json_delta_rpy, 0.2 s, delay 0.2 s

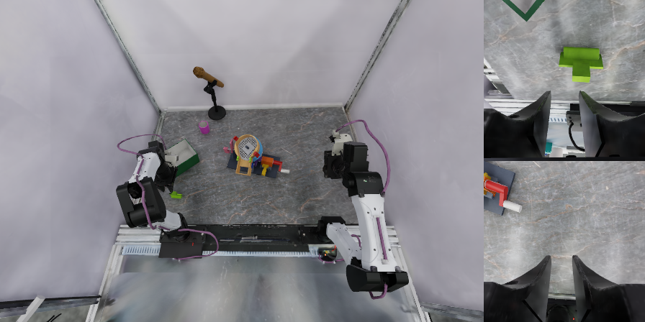R 213 -296 238, 71 5 -70, 8 -100 1, 27. L 190 390 83, 0 8 -100, -9 -99 -8, 32. Camera -173 0 971, 50 5 -87, 1 -100 -5

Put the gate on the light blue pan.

{"right": {"grip": 0.32}, "left": {"position": {"x": 0.0, "y": -0.5, "z": 0.0}, "rotation": {"roll": -0.1, "pitch": 0.0, "yaw": 0.3}}}
